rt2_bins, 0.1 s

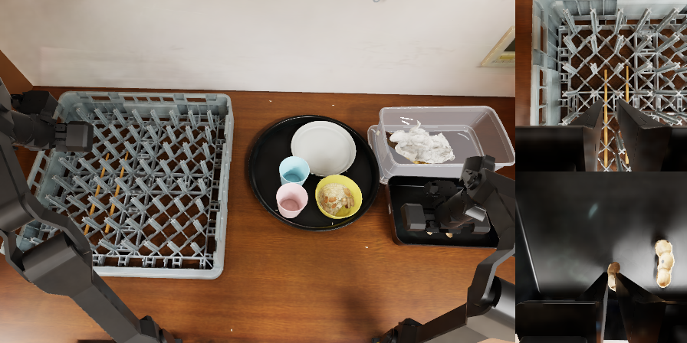R 278 -390 28, -2 1 -100, -5 -100 -1, 6. L 434 477 200, 38 0 -92, -3 -100 -1, 13. Camera 56 40 805, 44 0 -90, 0 -100 -1

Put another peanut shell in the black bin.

0 127 129 128 128 128 128 249 128 128 128 128 128 128 215
